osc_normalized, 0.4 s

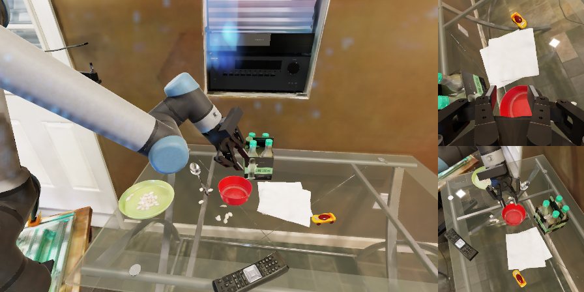R 614 72 182, 55 -16 -82, -70 -63 -35, 42. Camera 342 -405 549, 33 80 -50, 92 -39 -1

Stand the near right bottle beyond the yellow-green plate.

[0.293, 0.198, 0.013, 0.299, 0.216, -0.448, 0.00]
